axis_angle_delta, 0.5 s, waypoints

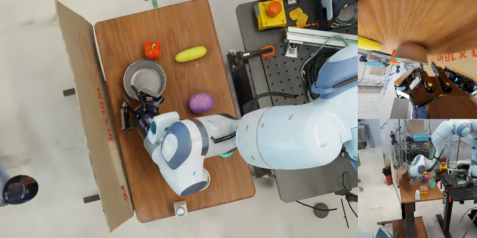R 694 -63 51, 36 -79 -51, 85 50 -18, 34. Camera 590 105 1156, -1 -7 -100, -98 18 0

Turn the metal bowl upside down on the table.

position: 0.3 -0.4 -0.3; rotation: 0.47 -0.72 -0.52 1.3; gripper: 3.4
